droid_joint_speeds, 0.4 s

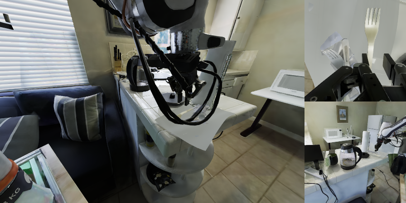R joints -7 -10 -20 -140 -3 142 -9, 462 -223 75, 20 -5 -98, 27 96 0, 28. Camera 117 -315 227, 75 51 -43, 57 -82 3

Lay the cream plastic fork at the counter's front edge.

[0.03, 0.17, -0.03, -0.02, 0.07, 0.19, -0.07, 0.68]
